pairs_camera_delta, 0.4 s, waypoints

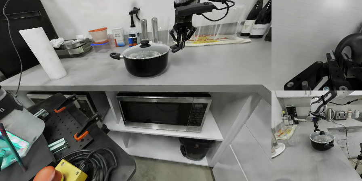R 236 -229 584, 12 82 56, -99 10 8, 13. Camera 284, -13 -81 -58

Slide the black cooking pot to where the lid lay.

position x=+5 y=+0 z=+4 rotation rx=+0.9 ry=-0.2 rz=-0.4 grip=-13
